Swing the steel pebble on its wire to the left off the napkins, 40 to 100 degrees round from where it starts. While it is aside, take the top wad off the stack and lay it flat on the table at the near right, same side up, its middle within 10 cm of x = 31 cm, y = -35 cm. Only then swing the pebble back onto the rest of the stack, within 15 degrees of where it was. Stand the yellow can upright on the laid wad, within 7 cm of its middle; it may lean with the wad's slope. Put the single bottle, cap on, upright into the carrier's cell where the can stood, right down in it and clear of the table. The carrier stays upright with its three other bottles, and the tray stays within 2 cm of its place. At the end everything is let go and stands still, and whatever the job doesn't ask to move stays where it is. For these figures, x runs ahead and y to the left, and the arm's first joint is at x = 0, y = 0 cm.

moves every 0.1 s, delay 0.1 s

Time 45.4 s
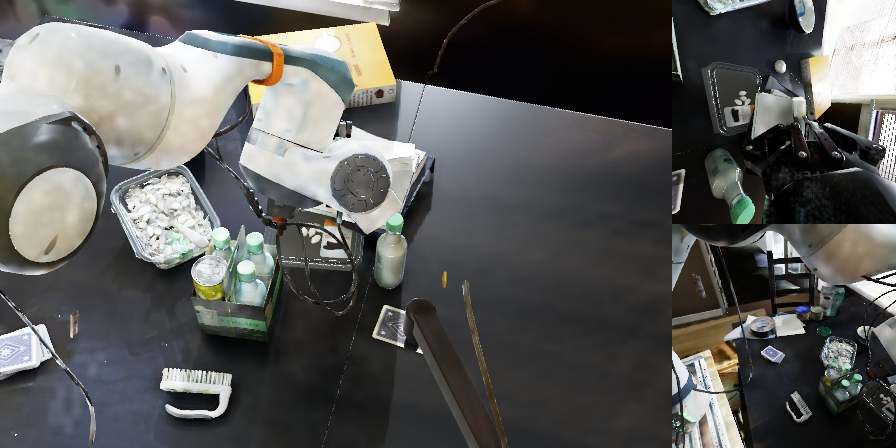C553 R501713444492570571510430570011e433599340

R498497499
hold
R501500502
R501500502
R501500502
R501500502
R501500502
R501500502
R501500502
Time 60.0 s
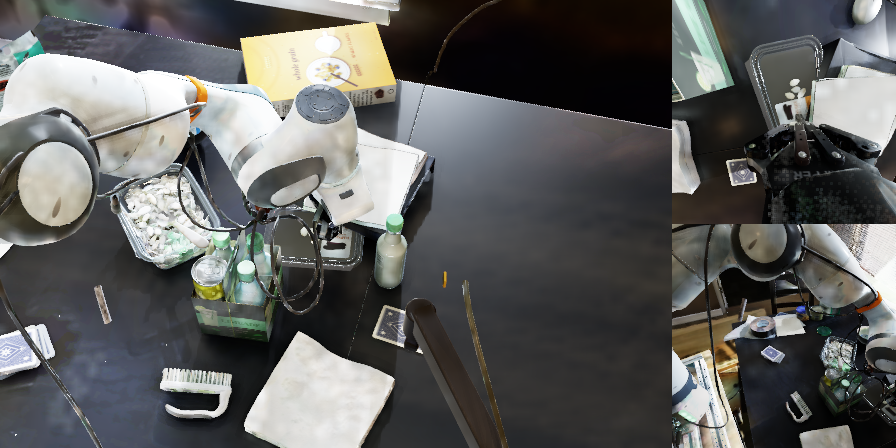C553 R503745433506598516532483593000e425620355

R496498497
R497500496
R499501496
R500501497
hold
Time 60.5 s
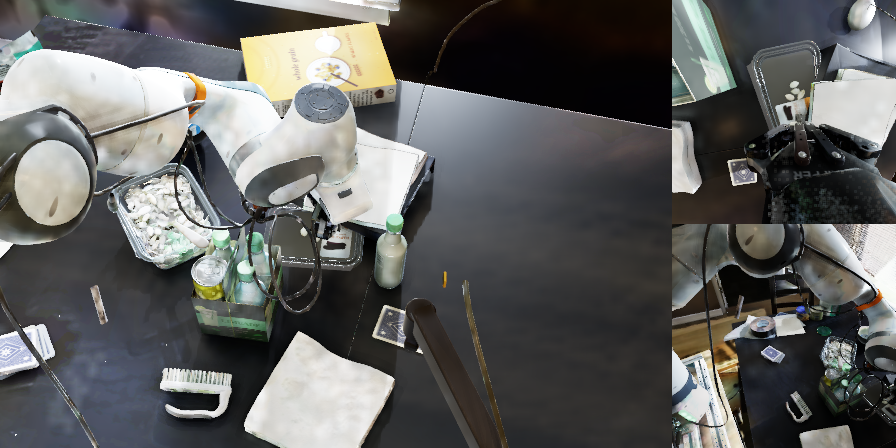C553 R502744433505598517532482593000e425618354

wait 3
R501500504
R502501508
R503501511
R504502514
R503503516499503500500
R502505516498505500500
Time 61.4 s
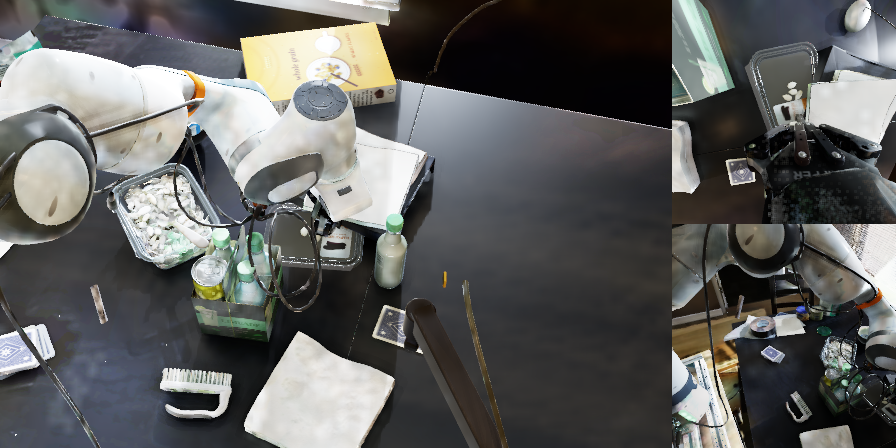C553 R502743435506598518532481593000e424619354

R501508517498507501500
R500509517497508500500
R501509516497508500500
R501509516497509500500
R502508515496509500500
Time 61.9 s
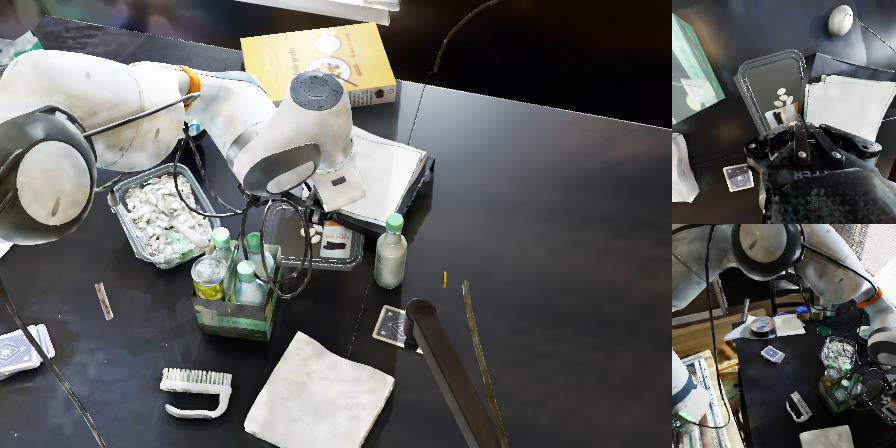C553 R501742440506598519538480590000e424621355

R502508515496509499500
R502508514496508499500
R502508513496507499500
R502508512496507499500
R502507510496506499500
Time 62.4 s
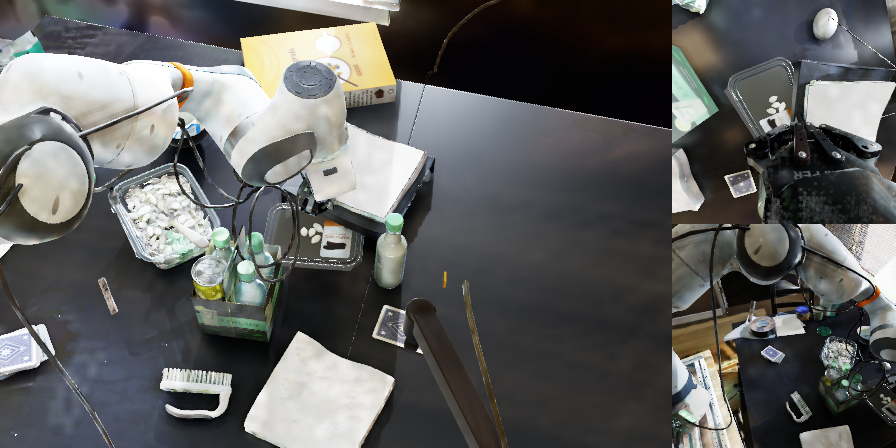C553 R500742444507598518545481587000e422624357

R503507507496505499500
R503507504496503499500
R504507503496502499500
R504507502496502499500
R504507502496502499500
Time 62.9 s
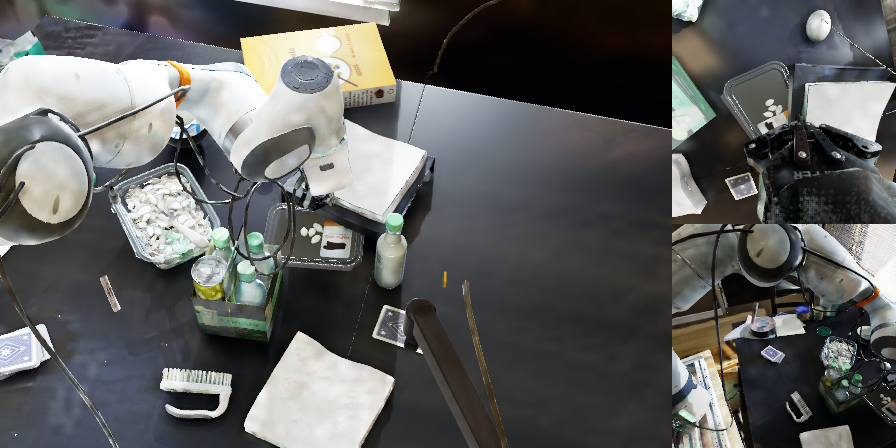C553 R499742446508598518548481586000e422625357

R504507501496502499500
R504507502497501499500
R503505503
R502502503
R501499502
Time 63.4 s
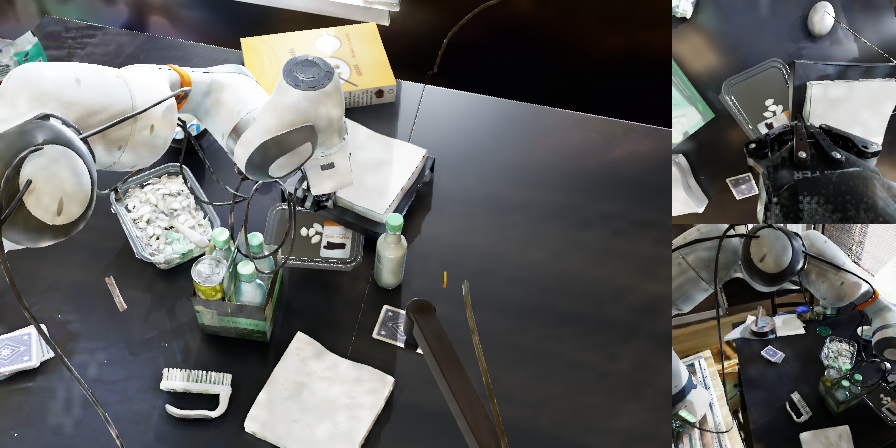C553 R500744446508599515549483585000e422628358

R500498500
R500497499
R500498499
R499498499
R499498499
R499498499
R499498499
R499498499
R499499499
R496493494
R493487488
R487469487
R480452487
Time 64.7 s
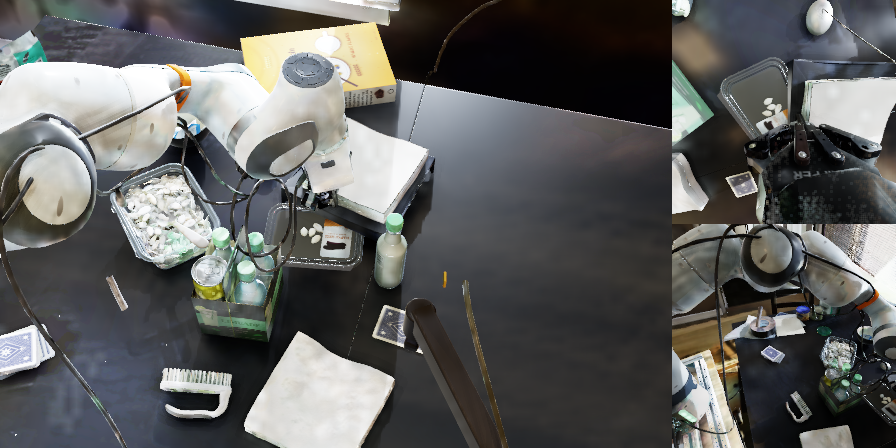C553 R501743446509599514549483585000e421627358

R472450495500492497540
R466455500498485494540
R461473508497475489540
R461489514496467484540
R464499520496463480532
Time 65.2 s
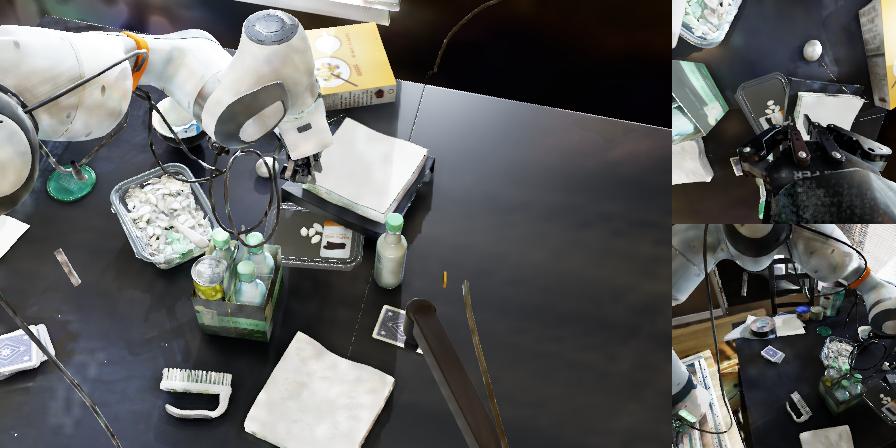C553 R490726450515598515530481593029e411616356

R467503523497461478523
R470502525497460478514
R473502526497459477506
R475502528497459477500
R475503529497459477500
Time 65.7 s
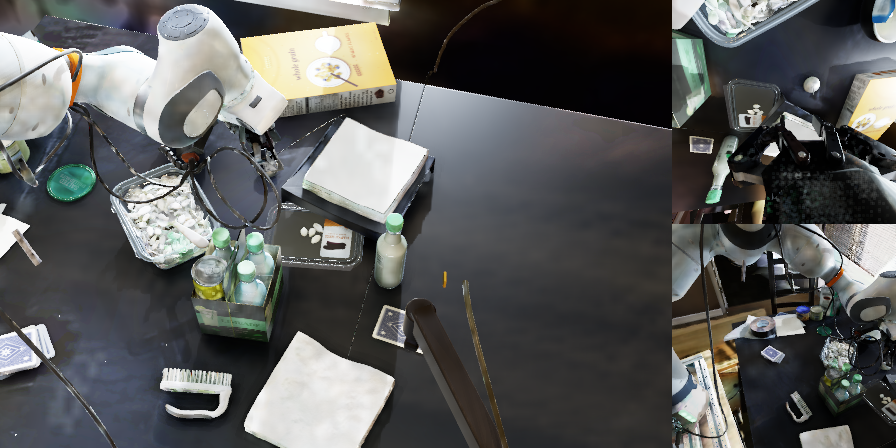C553 R476726460530593522478484596053e400617357

R480510530497464479500
R484516531497469482500
R496529533499478487500
R505539537500486492500e517550516
R510533530501491495500
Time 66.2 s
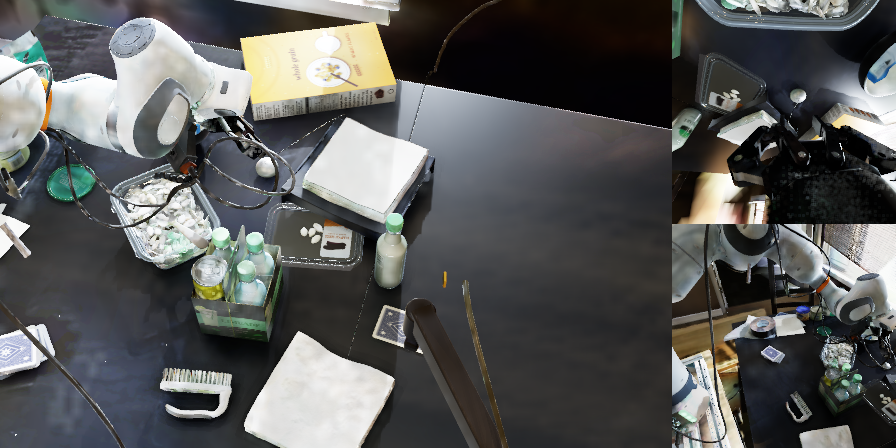C553 R468730468538588529447495584053e395622358

R511524524502494497500
R509513517503496498500
R504505514503497499500
R500503512503497499500
R499503511502497499500
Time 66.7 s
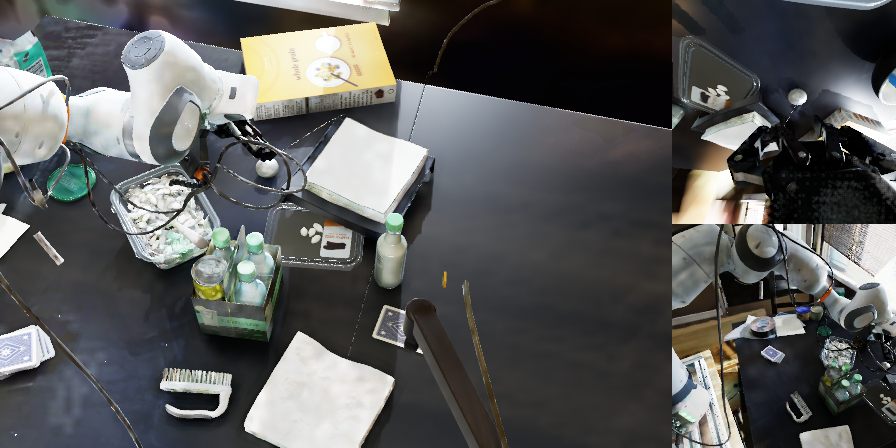C553 R471736473539587530443497582053e398630361

R500504508502498499500
R502505505
R502503502
R502501500
R500499500
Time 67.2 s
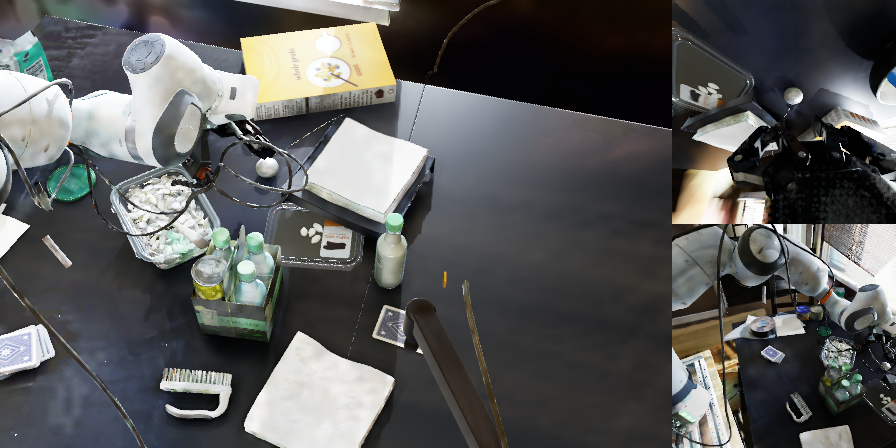C553 R471737475539586533442496581053e399632361

hold
R499499499
hold
R499500498
R499500498
R499500498
R499500498
R499500498
R496512495500508505500
R493524491499516509500
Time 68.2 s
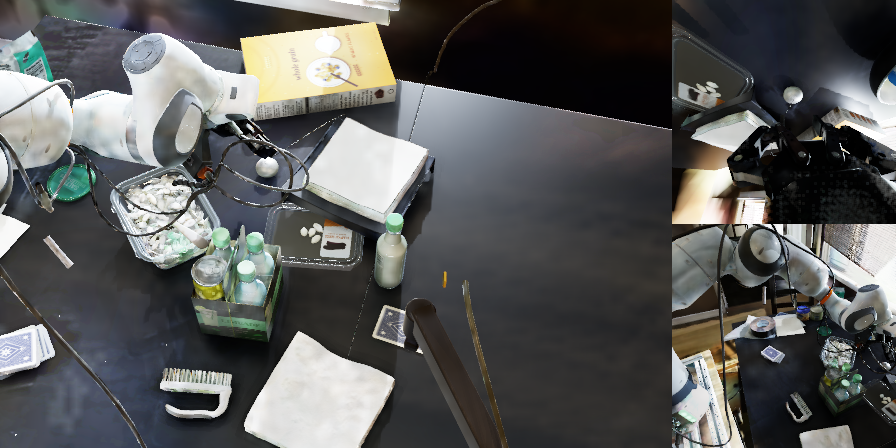C553 R471737475539586533441496581053e399633361

R495533493500515508500
R498537499500512506500
R502538505501507503500
R505539508501505503500
R504528509501504502500
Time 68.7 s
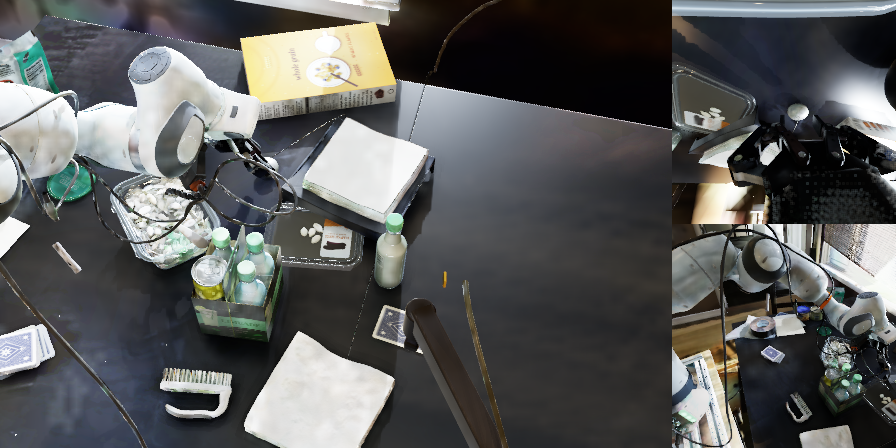C553 R470747472537589527451494587053e400637362

R503517509502504502500
R500508508502504502500
R498503507502503502500
R498502505501503502500
R498502504501503502500
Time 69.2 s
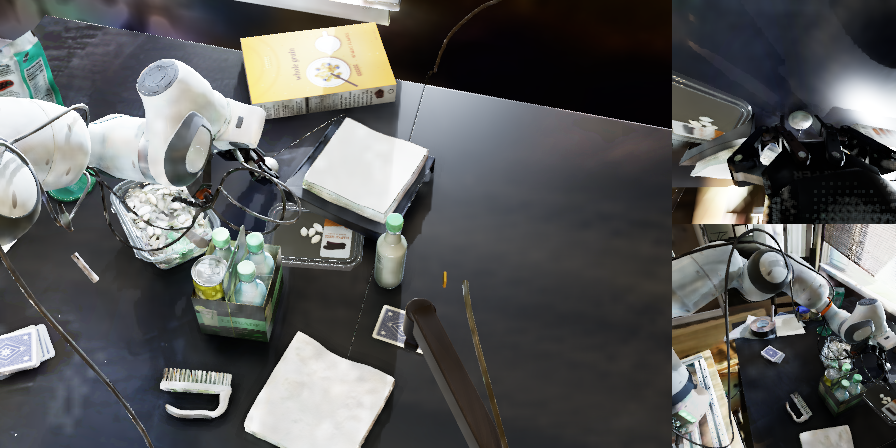C553 R471752474537589528451493587053e402644362

R499503503501503502500
R501503501
R502502500
hold
hold
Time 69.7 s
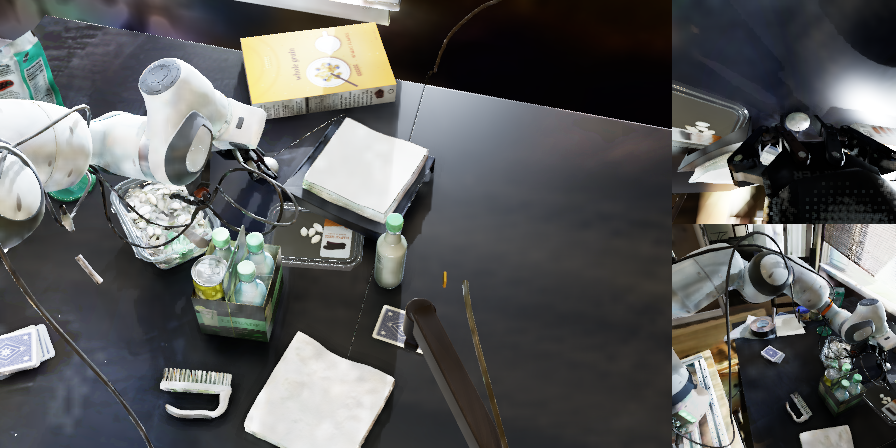C553 R471753474536589528454491588053e403645363

hold
hold
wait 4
R499500499499500500460
R499500499499500500460
R499499500500500499460
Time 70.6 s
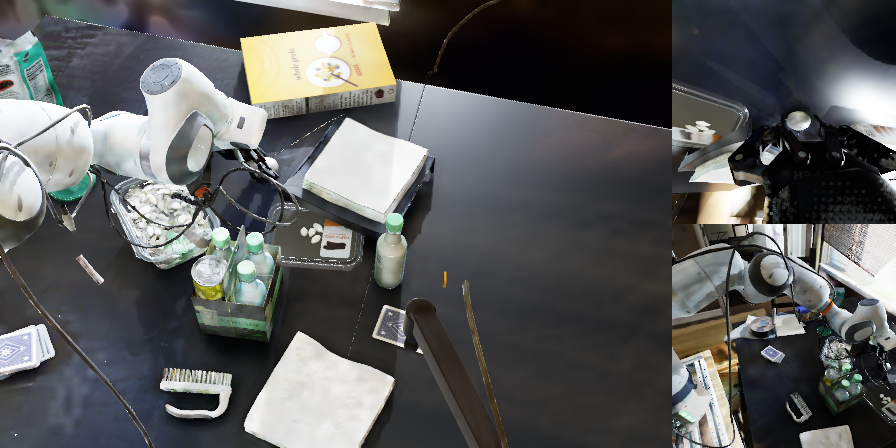C553 R471753474536589527454492588046e403645363

R499499500500500499460
R499499500500500499460
R499499500500500499460
hold
hold
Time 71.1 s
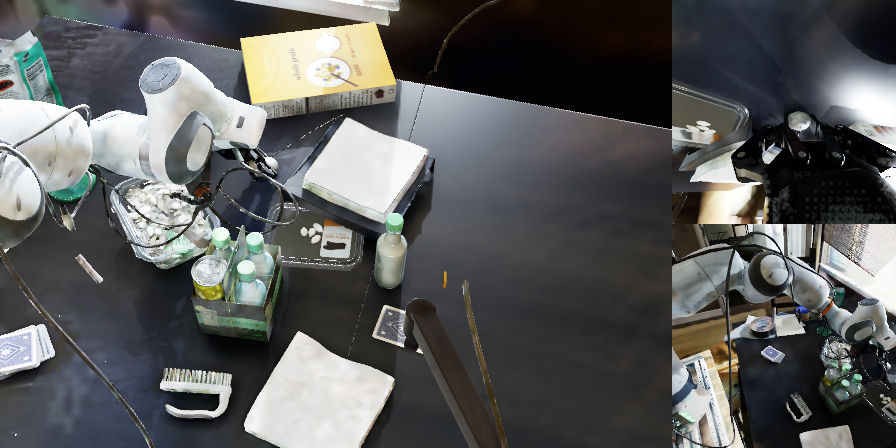C553 R471753474537589527454492589041e403645363

hold
hold
R498491499497499504490
R497482498495499508490
R498472497492498512490
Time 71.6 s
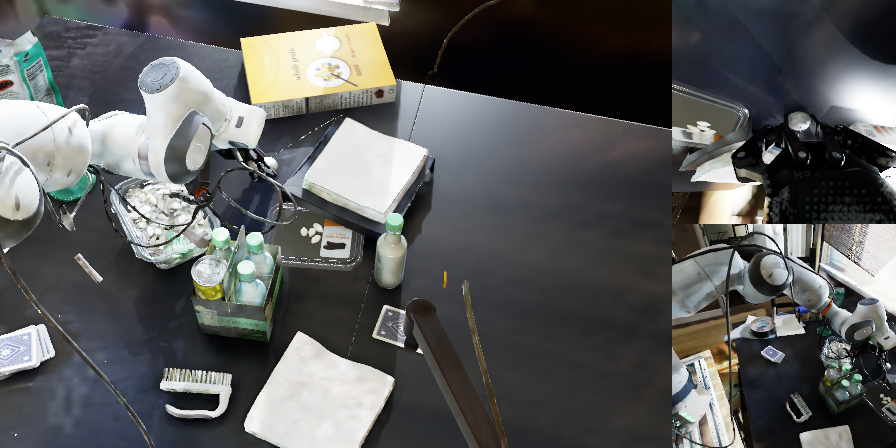C553 R471753474536589526455492589041e403644362

R499463497491497515490
R504459494490494518490
R508458492490491520490
R517464486491484517490
R525469482493479514490
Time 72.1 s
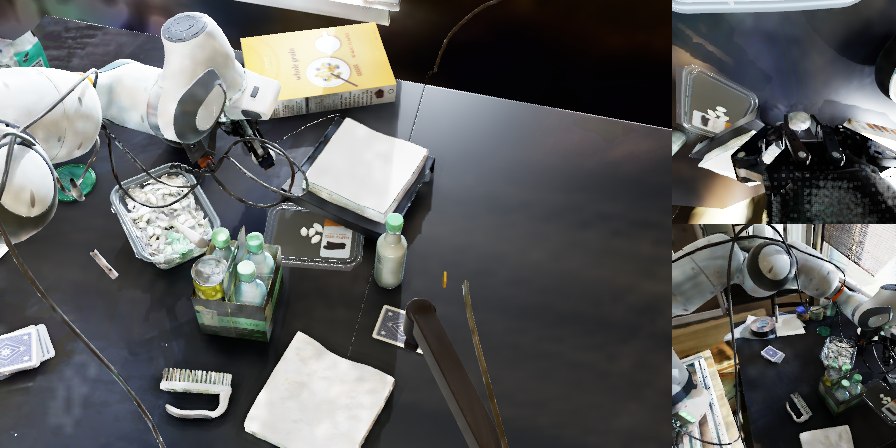C553 R471742472521597515452497588041e410637362

R531477479495474511490
R534481476497471509490
R538485477499469507490
R540488478500468505490
R541489480501467504490
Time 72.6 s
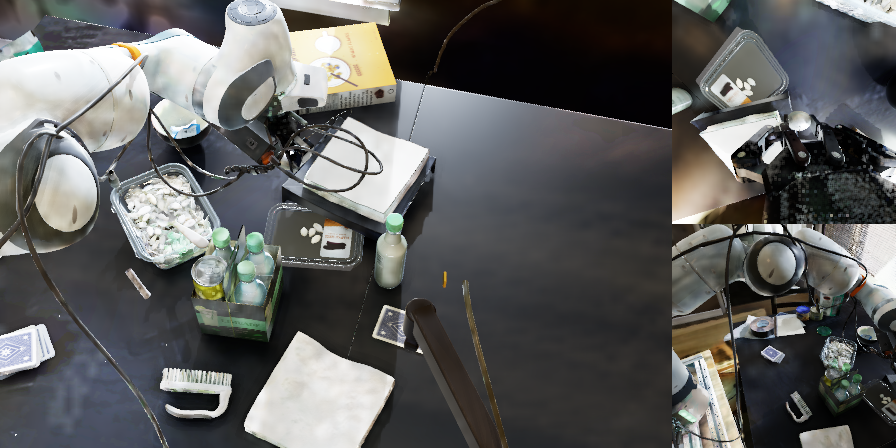C553 R483737463507599511426498567041e422632359

R541489482501466504490
R541489486502467503490
R541489492502468503490
R539490497502470503490
R537493501502471502490
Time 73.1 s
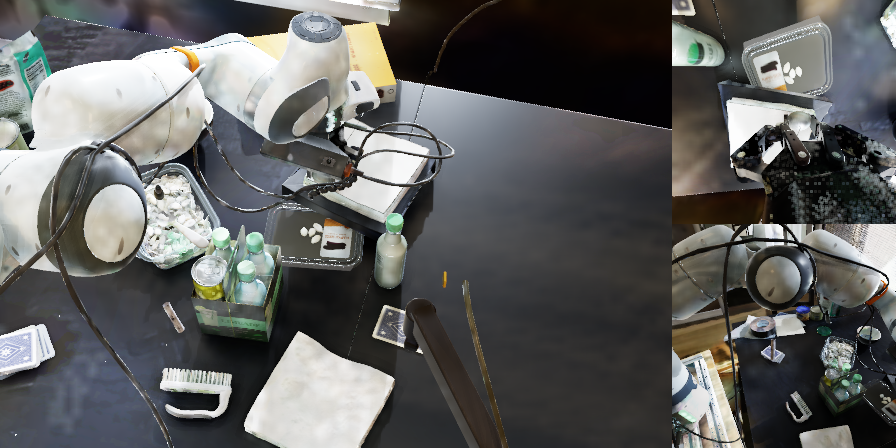C553 R499737455501599510406497533041e433632355

R530499504503476502490
R523503505504481502490
R513505505504488502490
R506506504505493502490
R502503505504495502490
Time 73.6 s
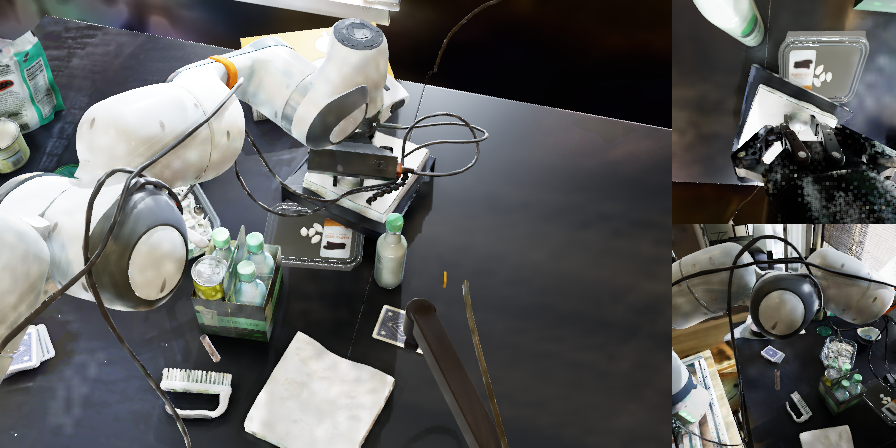C553 R508739452498599510401497510041e441639353

R500500506504496502490
R500498506504497502490
R500498506504497502490
R500498506504497502490
R500498506504497502490
R499498505503497502490
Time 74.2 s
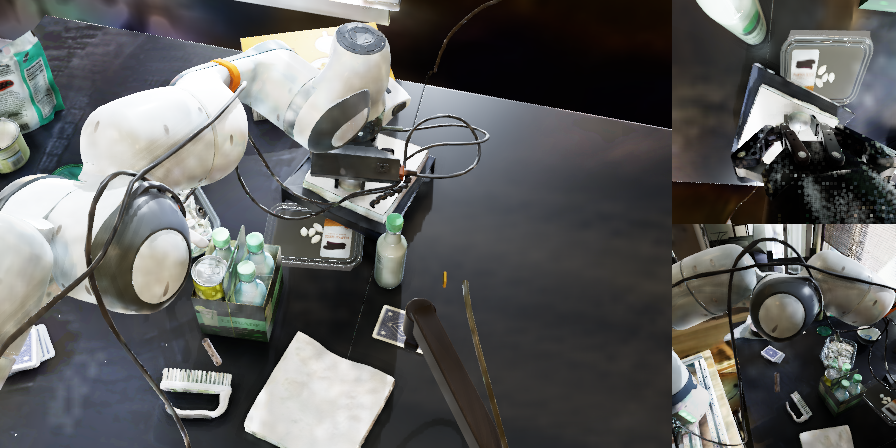C553 R509739453497599512400496508041e442640352

R498498504502498502490
R498498503
R497498502
R497499501
R498500500
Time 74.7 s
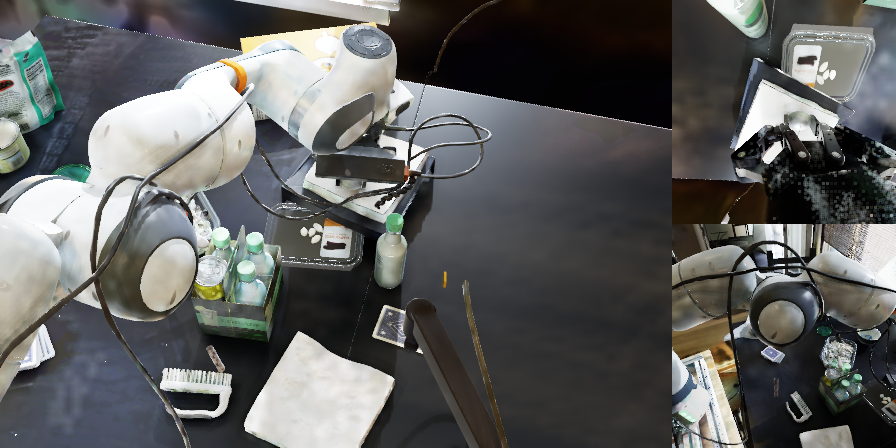C553 R509739454496599514400495507041e444640352

hold
hold
hold
R499500499499500500515
R499500499499500500515
R500500499499500500515
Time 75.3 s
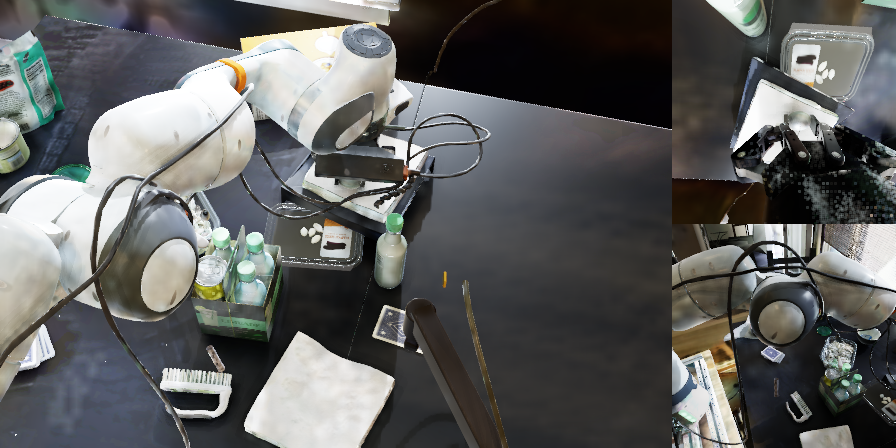C553 R508739454495599514400494506044e443640352

R503500499500501499509
R507500498
R508501497
R508501497
R507501498
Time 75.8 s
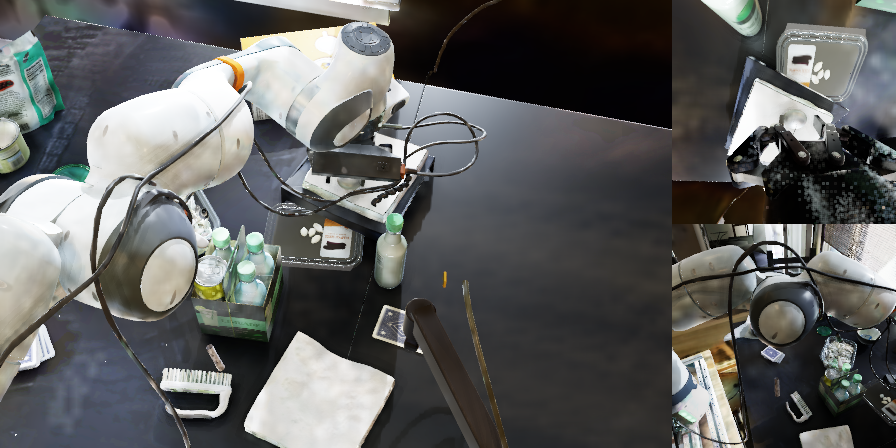C553 R507739454494599514400493505056e443640352

R506501499
R504501500
R501501500
R500483500
R499465500
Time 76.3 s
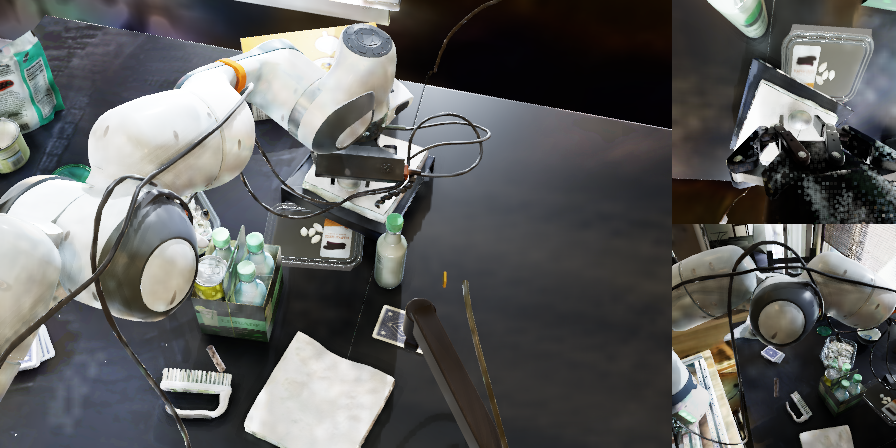C553 R509739454496599514400495506056e443639352

R493442494502501505500
R486425487504501510500
R472418472506502517512
R460417460508503522512
R442434444507510522510
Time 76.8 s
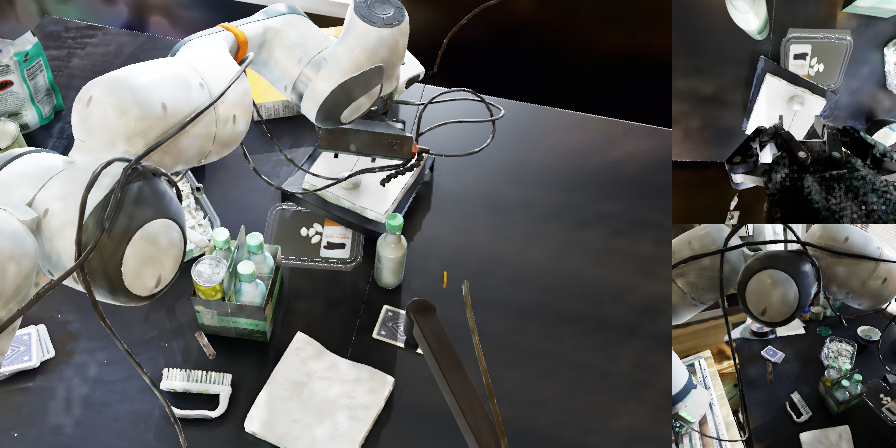C553 R510720453492598520401490510062e442626349

R427452432504516521500
R413471423500522517500
R401493409495527516500
R395517397490532514500
R394537385486535512500
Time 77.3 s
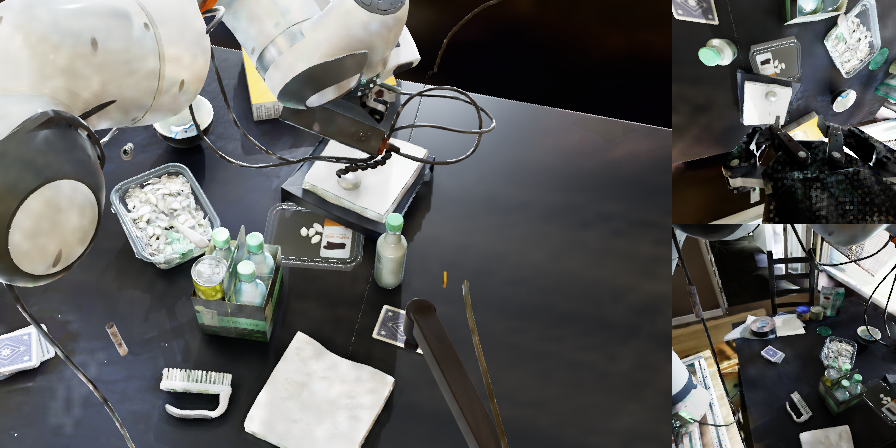C553 R497693444485592536408474530068e433595335

R400546381483539507500
R407546384482540502500
R428536405484529501500
R442516427488525497500
R462497455494520496500
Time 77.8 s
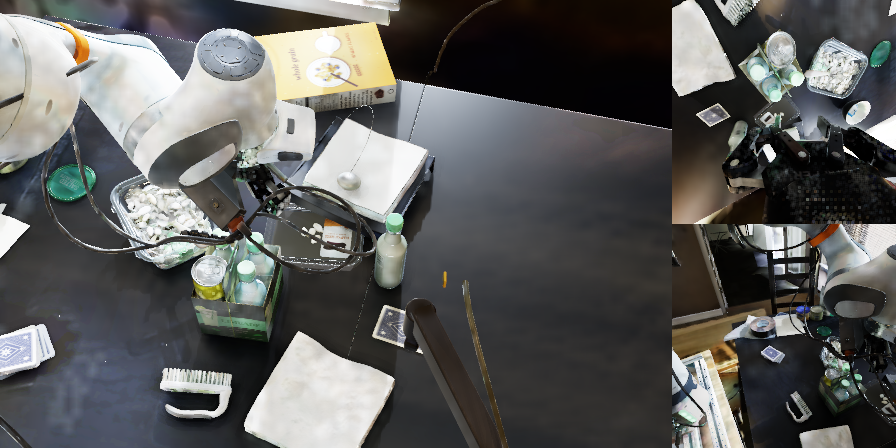C553 R470704415497597524432481570068e417577320

R468488464495521495500
R472487471496519495500
R470490469495521494500
R473492474496518495500
R470494471496521494500
